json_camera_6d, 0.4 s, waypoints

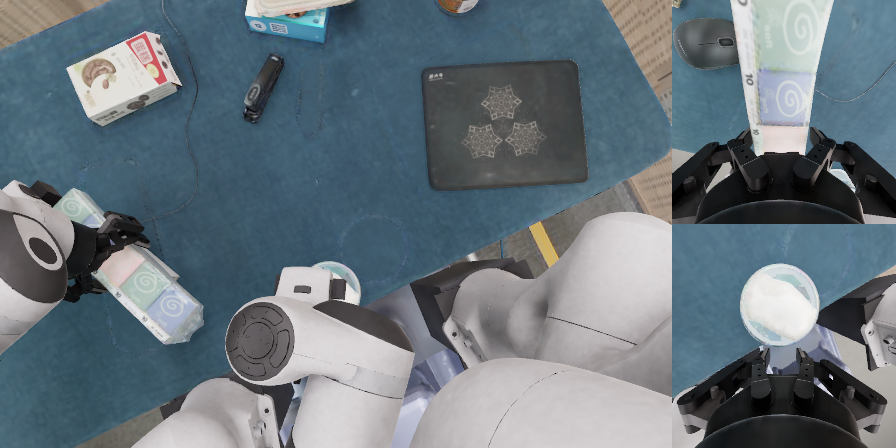R -15 179 724, 16 23 96, 98 5 -18, 42. L -333 64 716, 20 26 95, 67 -74 6, 85. Camera 799, -1 -11 -99
{"right": {"position": [-0.015, 0.179, 0.724], "rotation": [0.086, -0.973, 0.216, 0.983, 0.047, -0.179], "gripper": 0.042}, "left": {"position": [-0.333, 0.064, 0.716], "rotation": [-0.721, -0.617, 0.316, 0.665, -0.744, 0.064], "gripper": 0.085}}

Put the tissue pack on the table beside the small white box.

{"right": {"position": [-0.015, 0.181, 0.732], "rotation": [0.074, -0.975, 0.207, 0.982, 0.035, -0.188], "gripper": 0.042}, "left": {"position": [-0.335, 0.065, 0.718], "rotation": [-0.722, -0.617, 0.313, 0.666, -0.743, 0.073], "gripper": 0.045}}
